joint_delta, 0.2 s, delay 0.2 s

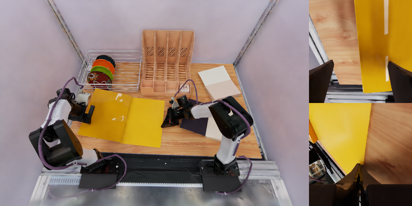R joints 30 109 47 4 -41 43, 237 -23 14, 1 76 -64, -1 -64 -76, 0. L joints 28 82 54 -45 5 39, 236 439 83, 28 6 -96, -19 -98 -12, 83. Camera -108 14 855, 51 2 -86, 1 -100 -1

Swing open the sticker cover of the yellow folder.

R497501497482512494500 L498516502505532506501
